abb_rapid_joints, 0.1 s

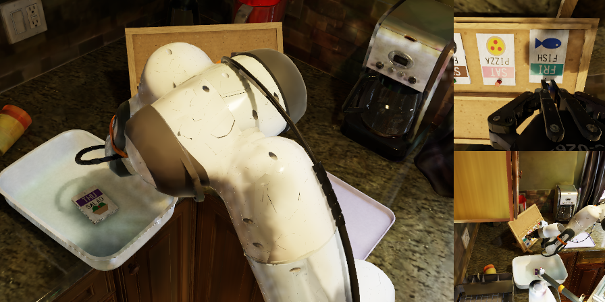R joints 57 30 -31 -124 25 204 -1, 684 267 128, 81 12 -57, -16 99 -3, 8. Camera -255 192 837, 73 -8 -68, -4 -100 8
MoveAbsJ [57.4,29.8,-30.8,-124.0,25.3,203.6,-1.4], vmax, fine, tool0;
g_MoveTo 7.9;

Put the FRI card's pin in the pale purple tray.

MoveAbsJ [57.5,29.3,-31.0,-124.6,25.3,203.8,-1.5], vmax, fine, tool0;
g_MoveTo 0.3;
